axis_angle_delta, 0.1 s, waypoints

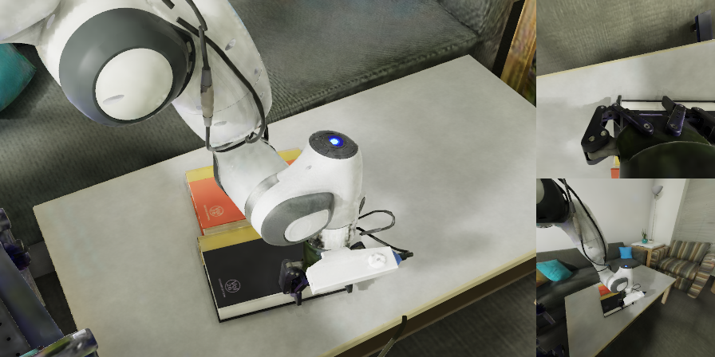R 589 -116 22, -3 -6 -100, -93 37 0, 88. Camera 122 -556 974, 43 55 -72, 79 -62 0

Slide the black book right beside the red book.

position: 0.2 0.4 -0.1; rotation: 0.50 -0.52 0.69 0.3
